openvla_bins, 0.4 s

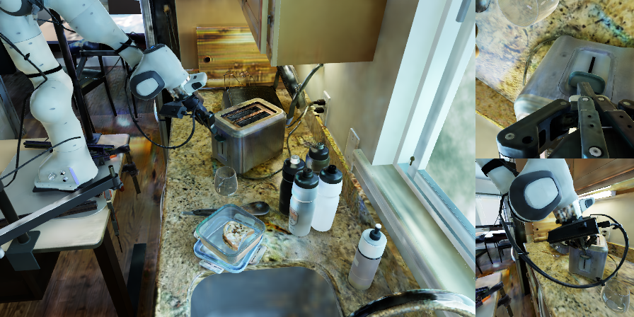R -87 -100 1240, 50 69 52, -59 -17 79, 0. Camera 837, 0 -81 -59

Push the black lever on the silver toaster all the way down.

128 128 129 128 128 128 0
